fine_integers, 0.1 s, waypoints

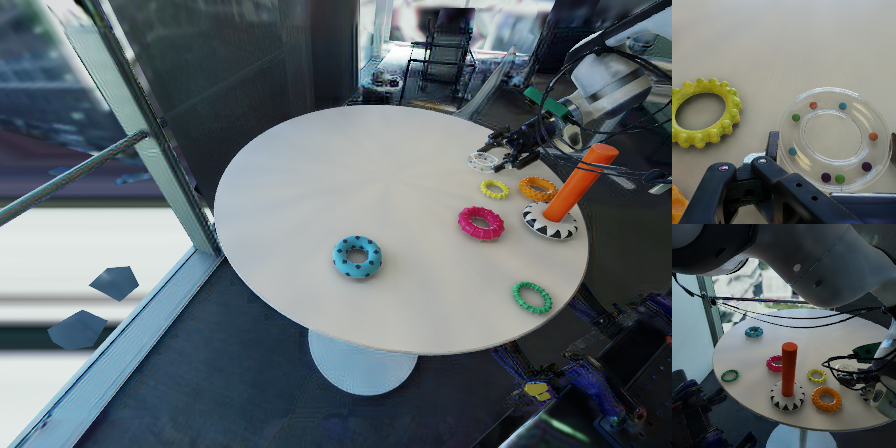R 650 -207 15, 28 77 -57, 94 -34 0, 81. Camera 279 494 462, 60 -34 -72, -50 -87 0
64961,-20747,1487,-19582,-13735,-10326,8137

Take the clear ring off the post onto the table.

64579,-21172,1996,-19565,-13779,-10233,8840
